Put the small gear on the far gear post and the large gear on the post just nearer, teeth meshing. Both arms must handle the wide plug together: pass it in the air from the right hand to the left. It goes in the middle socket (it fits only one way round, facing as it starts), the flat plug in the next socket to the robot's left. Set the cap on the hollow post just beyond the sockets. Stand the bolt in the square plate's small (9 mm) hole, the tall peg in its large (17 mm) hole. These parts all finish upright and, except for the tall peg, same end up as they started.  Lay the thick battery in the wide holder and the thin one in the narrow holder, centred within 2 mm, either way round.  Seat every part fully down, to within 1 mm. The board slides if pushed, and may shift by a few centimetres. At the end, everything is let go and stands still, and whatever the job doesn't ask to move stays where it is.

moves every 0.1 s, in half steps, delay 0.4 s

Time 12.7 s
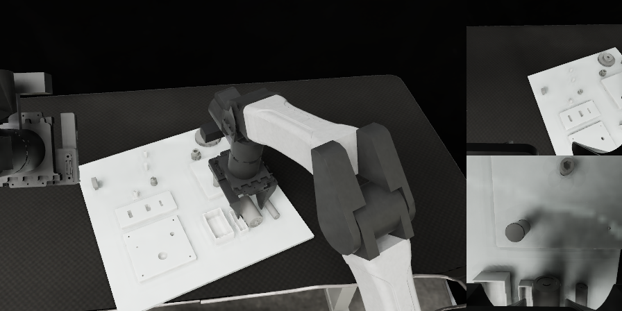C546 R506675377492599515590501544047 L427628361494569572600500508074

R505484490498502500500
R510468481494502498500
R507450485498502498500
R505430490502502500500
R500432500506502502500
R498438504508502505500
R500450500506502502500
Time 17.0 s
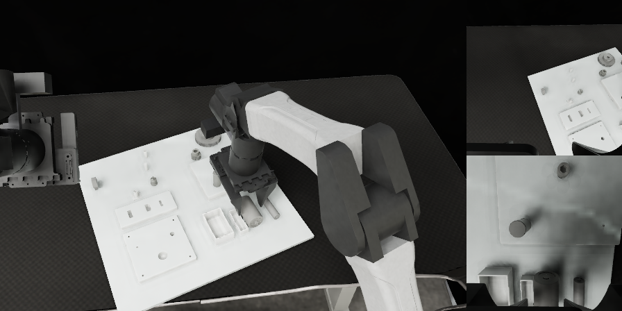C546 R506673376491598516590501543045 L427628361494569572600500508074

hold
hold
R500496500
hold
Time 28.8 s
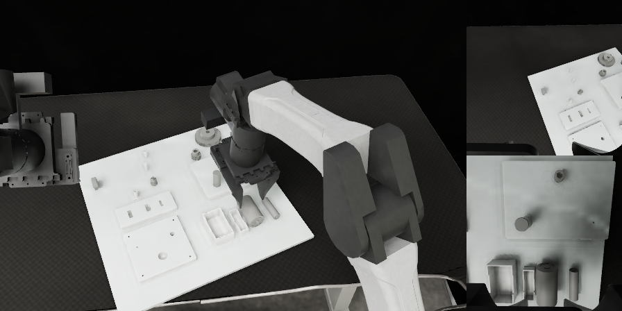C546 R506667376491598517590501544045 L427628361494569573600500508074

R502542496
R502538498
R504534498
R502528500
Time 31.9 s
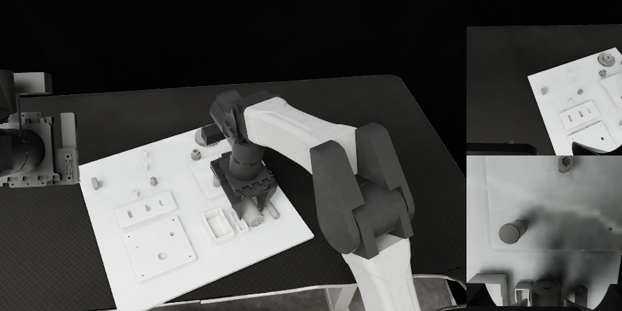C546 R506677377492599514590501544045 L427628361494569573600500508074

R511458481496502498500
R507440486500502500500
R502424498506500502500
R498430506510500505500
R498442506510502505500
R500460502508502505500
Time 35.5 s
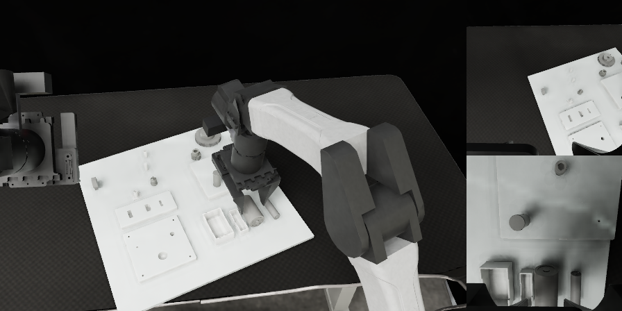C546 R507671375492598516590501544045 L427628361494569573600500508074

R497530508
R500520504
R500508504
R500498504
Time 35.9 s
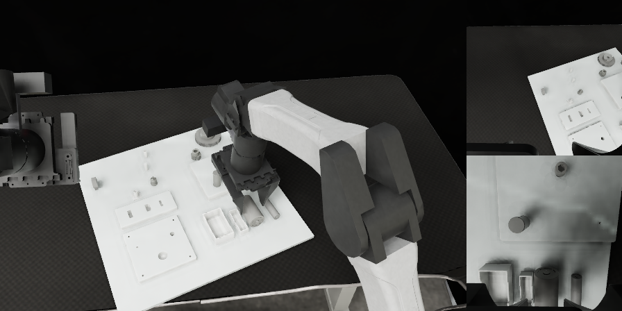C546 R507672376491598516590501544045 L427628361494569573600500508074

R500496504
hold
hold
hold
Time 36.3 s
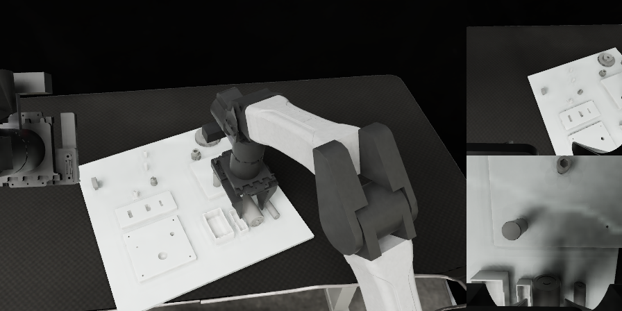C546 R506676377492598515590501544045 L427628361494569573600500508074

hold
hold
hold
hold
hold
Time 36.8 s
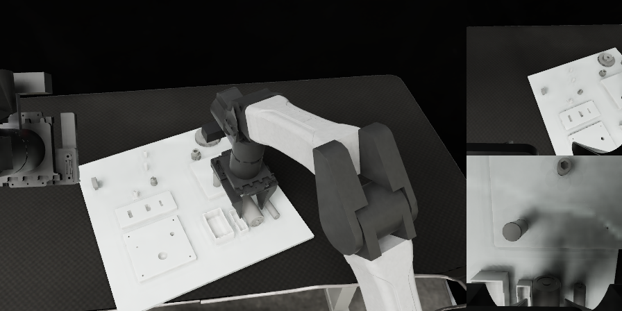C546 R506676377492598515590501544045 L427628361494569573600500508074

R500498500500500500474
R500500500500500500474
R500500500500500500486
R500500500500500500490
R500500500500500500490
R500500500500500500490
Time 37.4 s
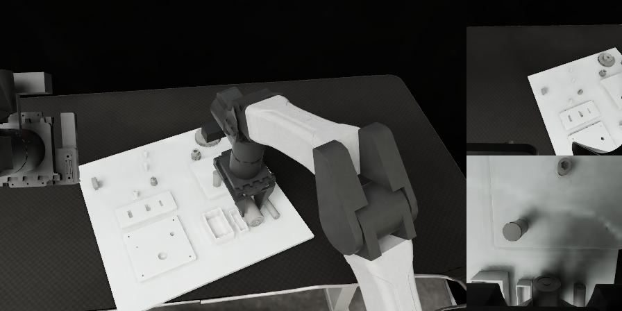C546 R506676377492598515589501545031 L427628361494569573600500508074

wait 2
R500480502504500502490
R498462504508500505490
R500436502512502507490
R502410498515504509490
R492402473508506503490
R480402448496508496490
R456428448492504493490
R438454449490502493490
R437484455490500493490
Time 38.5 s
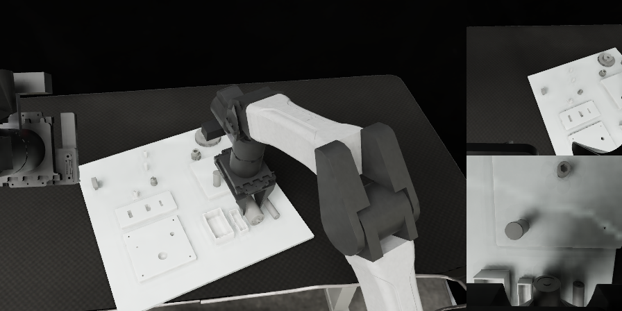C546 R506673377491598517589501545029 L427628361494569573600500508074

R465508465487504491490
R482522477489506491490
R485518487494506496490
R482510495500506498490
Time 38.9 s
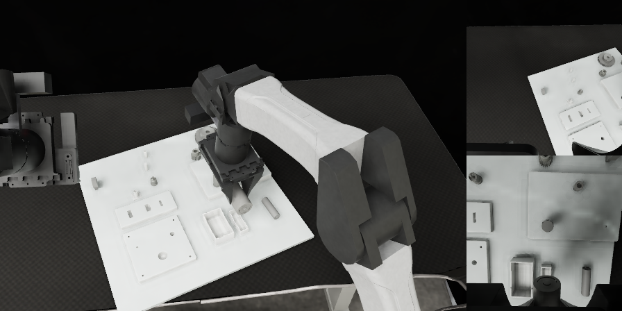C546 R498661373489598519588501547029 L427628361494569573600500508074

R482506501502506500490
R484508499
R486512495502504498490
R491516491500504498490
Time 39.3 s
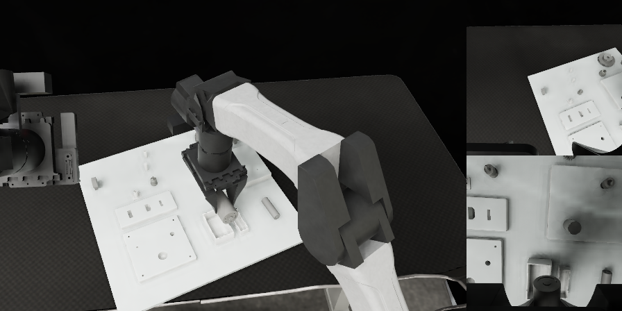C546 R493664370492599514588501548029 L427628361494569573600500508074

R493520489
R495524488498504496490
R497522488498506496490
R495514492
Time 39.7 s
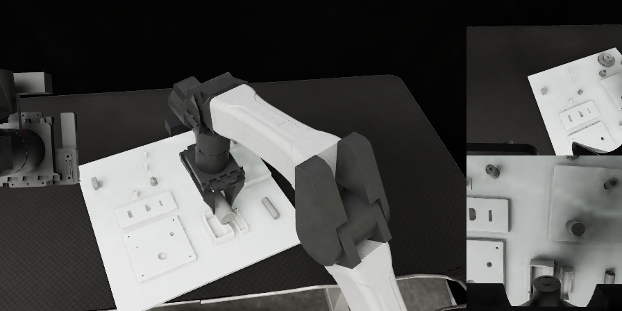C546 R492665370492599514588501548029 L427628361494569573600500508074

R497514492
R496514494
R496514494
R496512494
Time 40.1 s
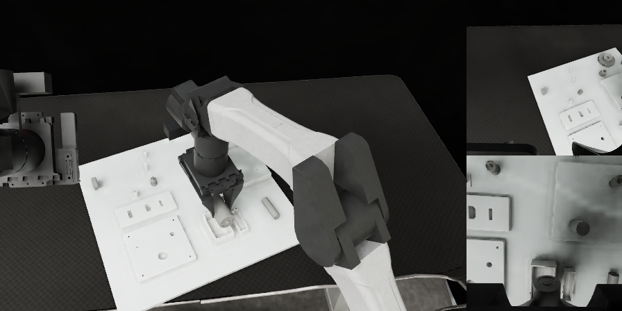C546 R492666369492599514588500548029 L427628361494569573600500508074

R498512494
R498508496
hold
hold
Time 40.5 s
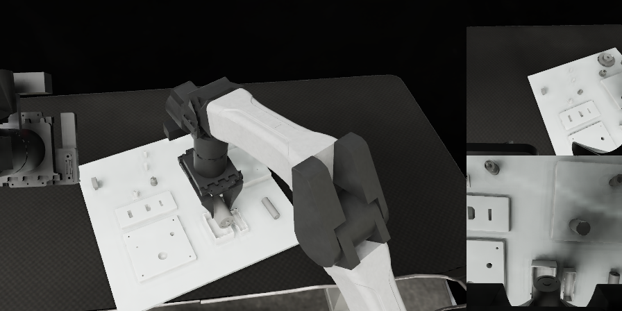C546 R491667369493599514588500547029 L427628361494569573600500508074

hold
hold
hold
R500502500
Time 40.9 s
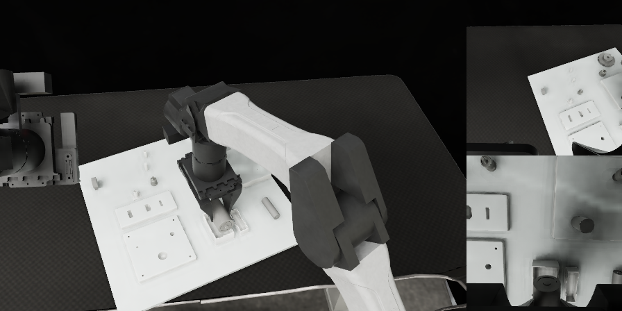C546 R491668368494599514589499546029 L427628361494569573600500508074

R498508502498502502490
R498512502
R498516502498506502490
R498518500
R500518500
R500516500
R500514502
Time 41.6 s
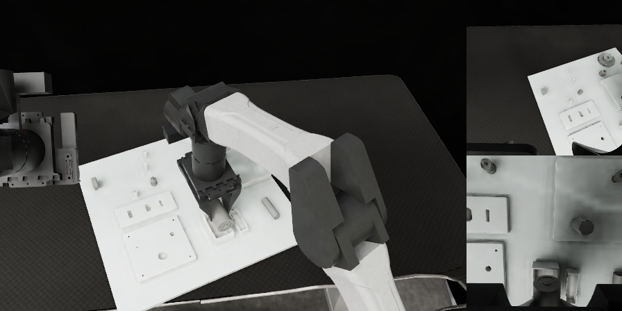C546 R491668369494599514589499545029 L427628361494569573600500508074

R500512502
R500512500
R500510500
R502508500
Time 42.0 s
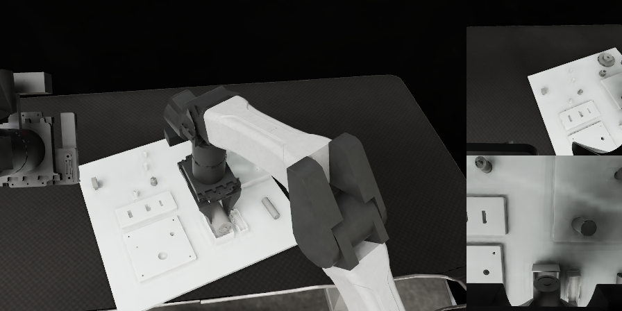C546 R491670369494599514590499544029 L427628361494569573600500508074

R500504500
R500504500
R502504500
R502504500
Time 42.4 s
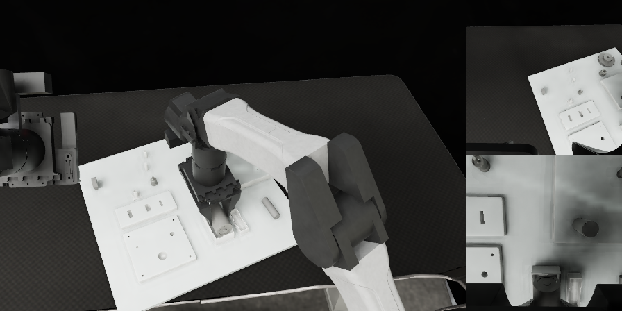C546 R491671369494599514590499544029 L427628361494569573600500508074

R500504498
R500504498
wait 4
R498498502
R498500502
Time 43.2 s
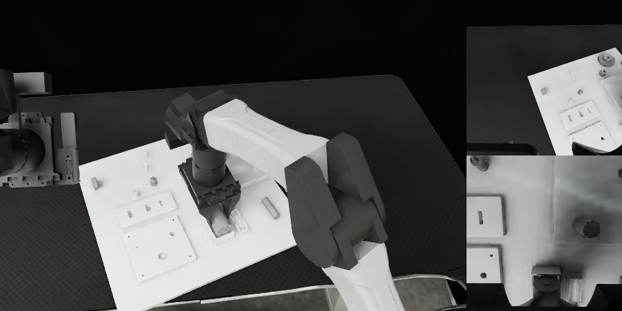C546 R491672369494599514590499544029 L427628361494569573600500508074

R498500504
R498498506
R498498506
R496500506
R495500508504498502490
R496504506506498502490
R498506506
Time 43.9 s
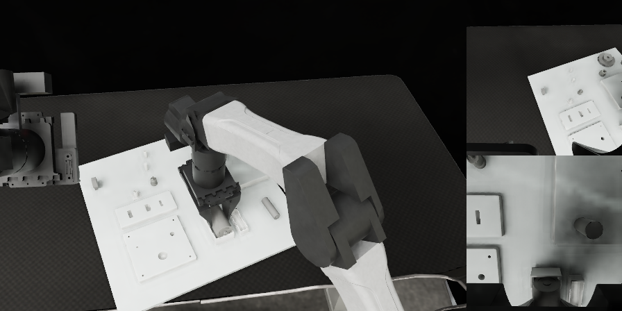C546 R491673369495599513590499544029 L427628361494569573600500508074

R500508502
R500504502
R500504502
R500504502
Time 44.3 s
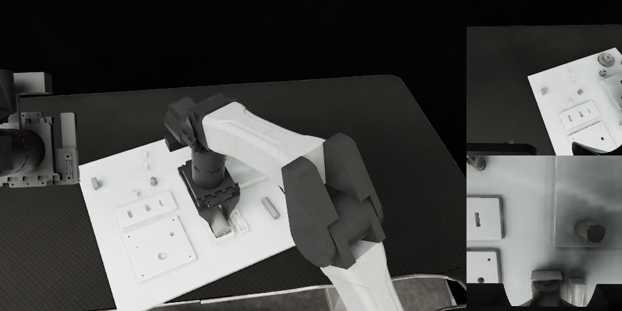C546 R490674369494599514590499544029 L427628361494569573600500508074

R502504502
R500504502
R500504502
R500504502
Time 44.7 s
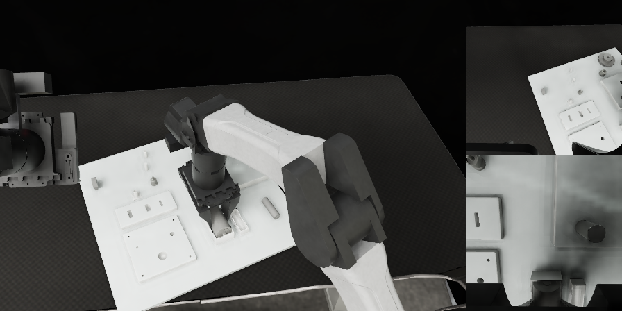C546 R490674369494599514590500544029 L427628361494569573600500508074

R500504502
R500504504
R500504502
R500504502
R500504502
R500504502
R500500502502500502514
R500496502502500502514
R500496502502500502511
R492496499
R492478501506498504500
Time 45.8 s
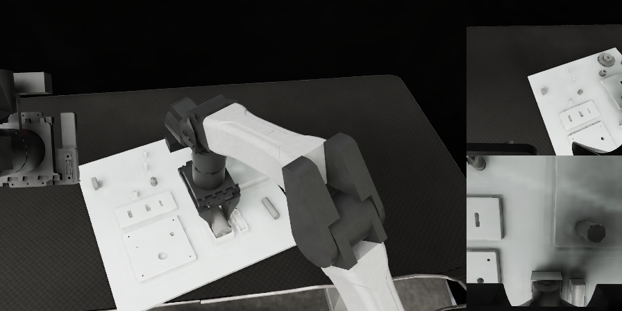C546 R490674369494599514590500543030 L427628361494569573600500508074

R492460503510498507500
R492432505515498511500
R489406507521498516500
R504388498517492515500
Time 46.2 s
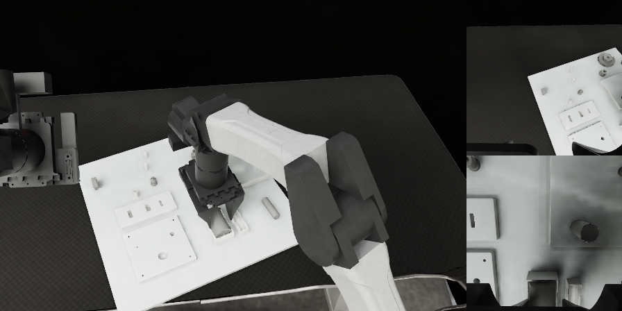C546 R491674370494599514590500543041 L427628361494569573600500508074

R521376492513486511500
R550404498502484504500
R576440500490484493500
R590462509485488489500
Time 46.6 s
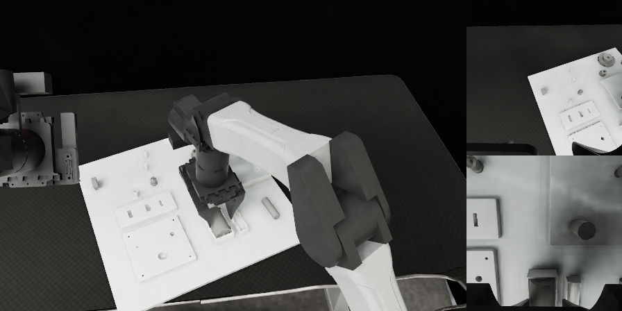C546 R491672370492598516590500543041 L427628361494569573600500508074

R592474525487490489500
R580486534489490491500
R566500533488488493500
R549500520488490493500
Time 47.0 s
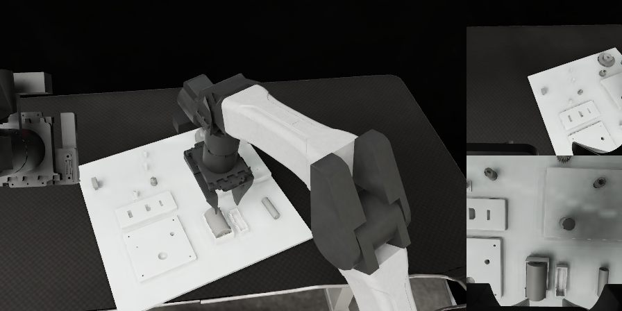C546 R496663371489598517589501546041 L427628361494569573600500508074

R540506507488490495500
R530504498490492495500
R526506496492494497500
R526510496492496497500
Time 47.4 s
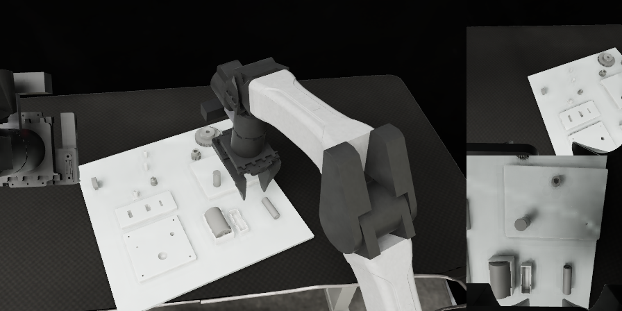C546 R508663378493599514589500546041 L427628361494569573600500508074

R527512494490498497500
R524514496490498497500
R520514496492496497500
R518514495492496497500
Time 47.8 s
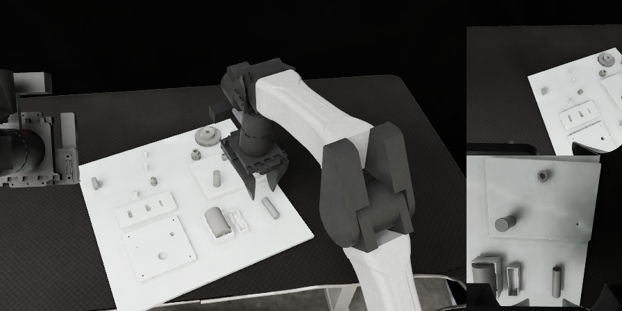C546 R512665380495599511588499547041 L427628361494569573600500508074

R518512495494496498500
R516510499494496500500
R514508499
R510502501
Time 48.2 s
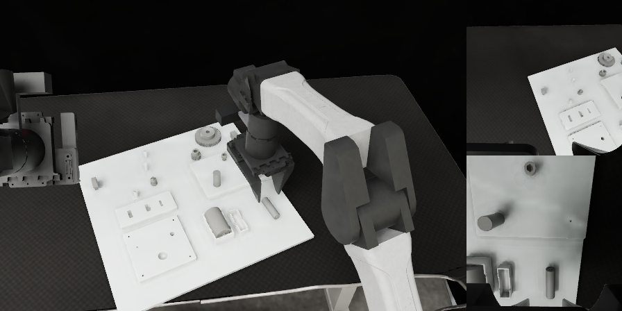C546 R515668380496600509589500546041 L427628361494569573600500508074

R506500500
R504498498
R504498498
R504498498
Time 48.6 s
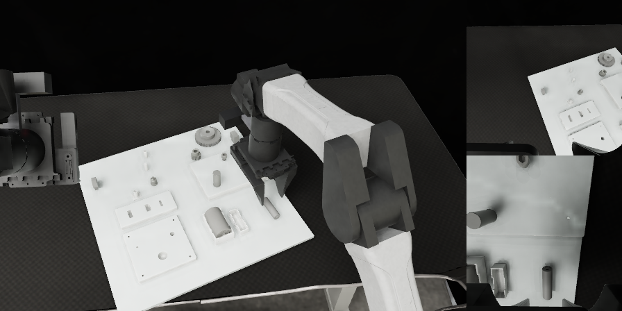C546 R517669379497600507589500545041 L427628361494569573600500508074

R504498498
R504498498
hold
hold
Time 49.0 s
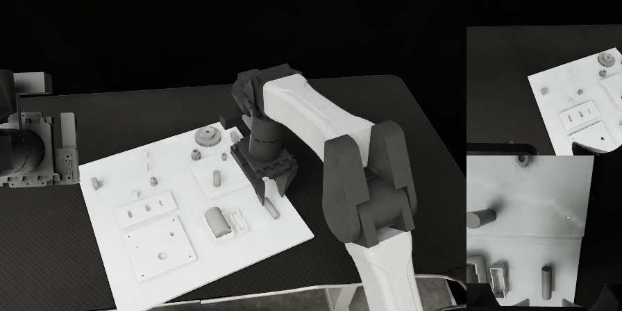C546 R517669379497600507589500546041 L427628361494569573600500508074

hold
hold
R500512504502502500487
R497522510504502500487
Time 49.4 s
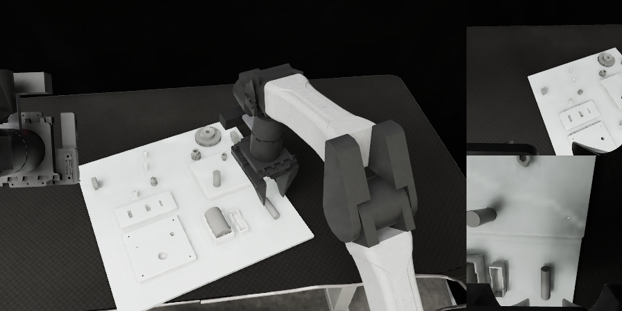C546 R517669380496600506588501547041 L427628361494569573600500508074

R497528512
R495532512504502500506
R495532514
R497528512
R497520512
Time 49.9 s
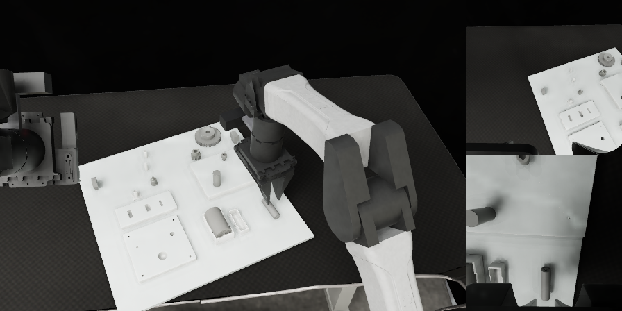C546 R517670379496600506588501547026 L427628361494569573600500508074

R497518510
R499520508504502500500
R500522504
R500518504502502500500
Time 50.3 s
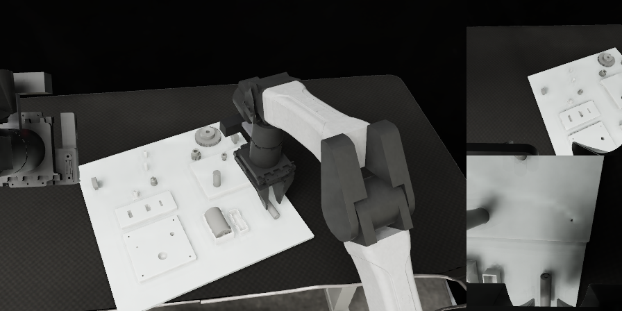C546 R517674379496600505588501547028 L427628361494569573600500508074

R500514506
R497510508
R497508510
R497508510
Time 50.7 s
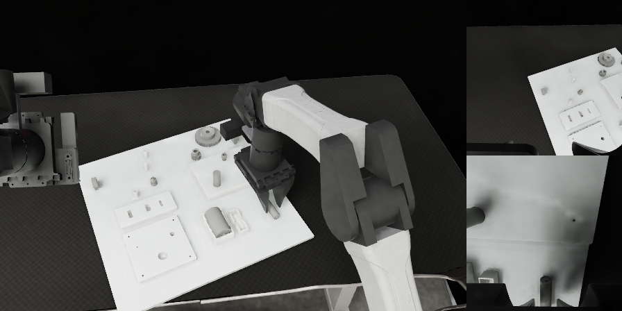C546 R517676379497600504588501547028 L427628361494569573600500508074

R497508508
R497508508
R497506508
R500502506
R500500504
hold
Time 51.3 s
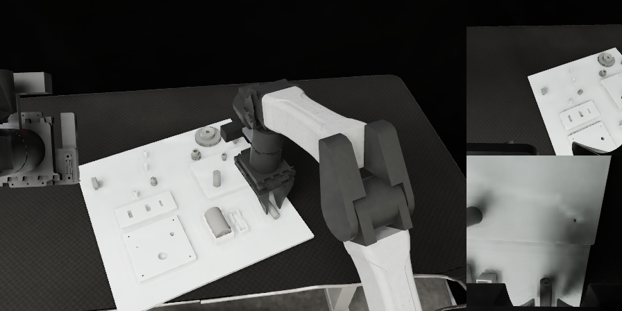C546 R517677379497600504588501547028 L427628361494569573600500508074

hold
hold
R500500500500500498473
R500500500500500498473
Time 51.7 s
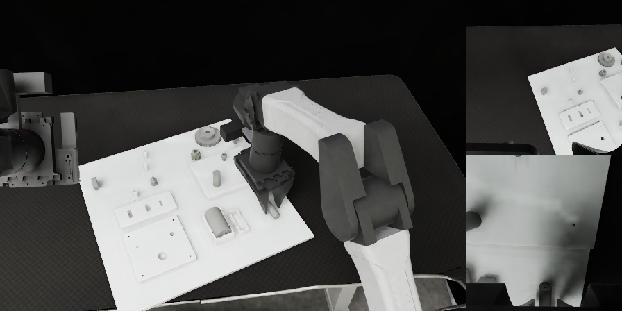C546 R517678380496600506588501547028 L427628361494569573600500508074

R500500500500500500486
R500500500500500500489
R500500500500500500489
R500500500500500500489
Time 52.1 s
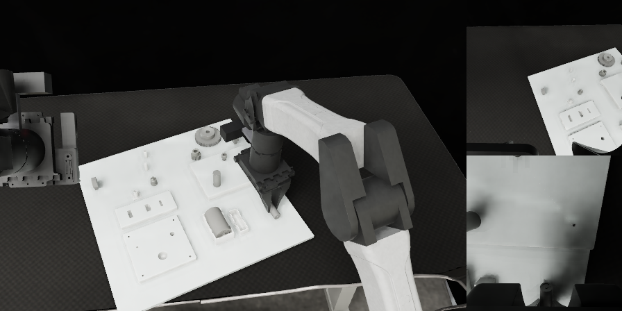C546 R517678380496600506588501547013 L427628361494569573600500508074

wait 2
R498482502504500502490
R498464504510500505490
R495438508515500507490
R495410512521500510490
R495390492517506507490
R496376472514510505490
R474398452500510498490
R452426440486508493490
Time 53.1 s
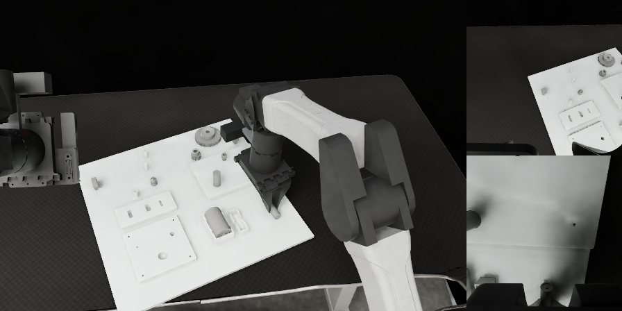C546 R517677380496600506588501547012 L427628361494569573600500508074

R448450448485504493490
R439478463488500493490
R448502474488500493490
R455506487492500495490
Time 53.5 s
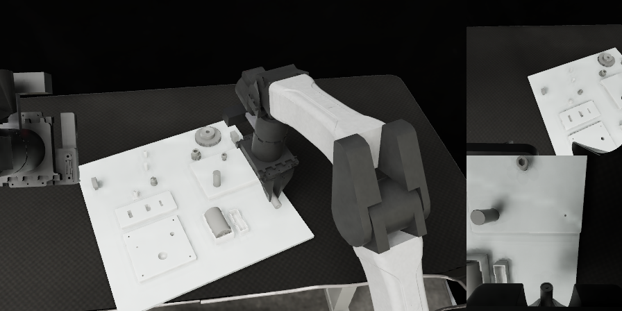C546 R516666378494599510590501543012 L427628361494569573600500508074

R471510492
R479508488498498496490
R485512487
R489518489498498496490
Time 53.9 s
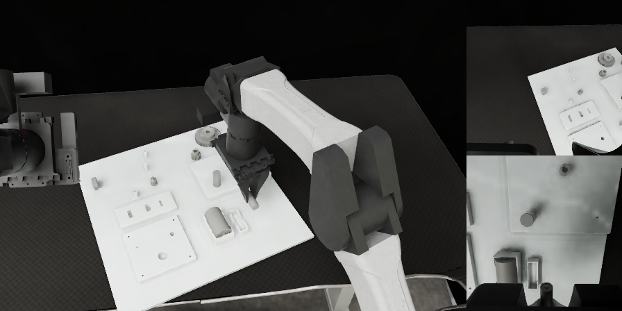C546 R505664375495600507590502544012 L427628361494569573600500508074

R491524491
R494518496
R494516498498500496490
R494516496
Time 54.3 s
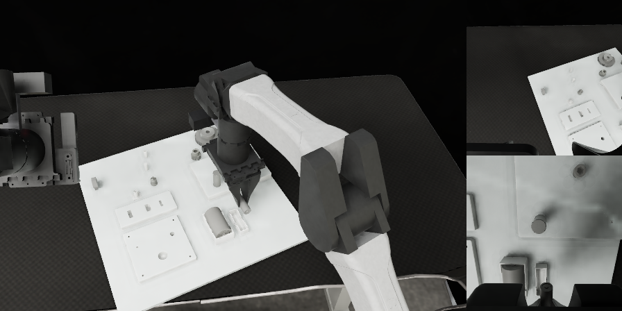C546 R502666374496600505590502544012 L427628361494569573600500508074

R494516494498498496490
R492514493
R492512493
R492510495
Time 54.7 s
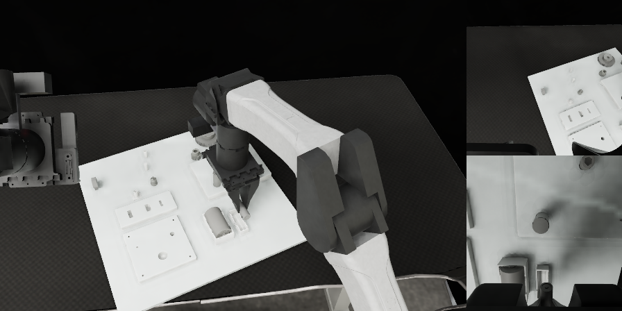C546 R502669373497600503590502544012 L427628361494569573600500508074

R494504498
R494500500
R494500500
R494500500
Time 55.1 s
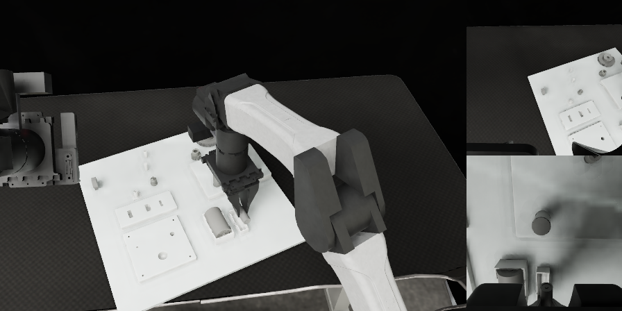C546 R502671372498600501590501544012 L427628361494569573600500508074

R494498500
hold
hold
R502498502
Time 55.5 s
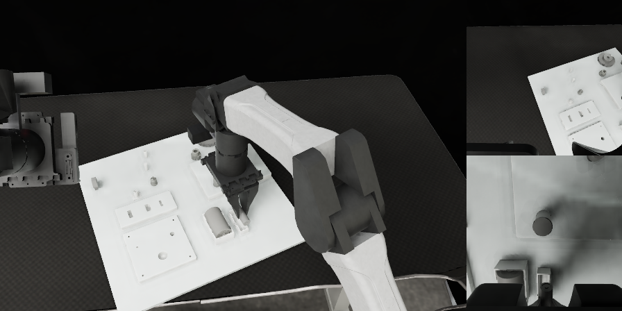C546 R502672372498600501589501545012 L427628361494569573600500508074

R504498502
hold
hold
hold
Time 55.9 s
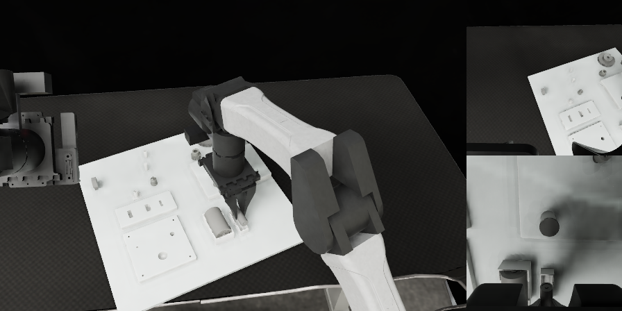C546 R501672372498600502589501545012 L427628361494569573600500508074

R502502500498502500490
R500506500
R500510500
R500514500
R500516500
R500516500
R500516500
R500516500
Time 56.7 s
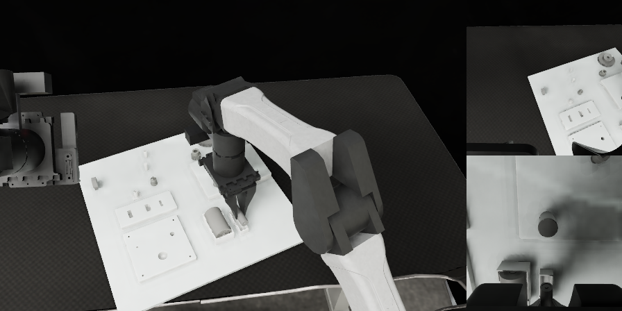C546 R501672372499600502589500545012 L427628361494569573600500508074

R500512500
R500508502
R500506502
R500506502
